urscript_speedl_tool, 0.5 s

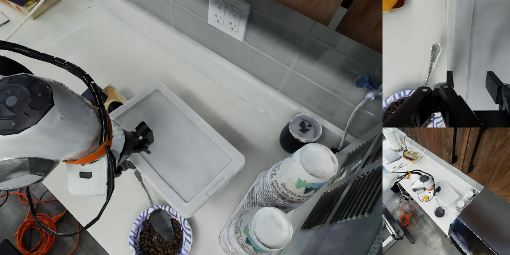R -121 548 204, 16 97 19, 70 -25 67, 45. Camera 707, 0 89 46, 100 0 0

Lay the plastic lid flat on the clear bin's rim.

speedl(in_tool([0.001, -0.037, -0.055, 0.00, 0.00, 0.00]), a=5)
rq_move(124)
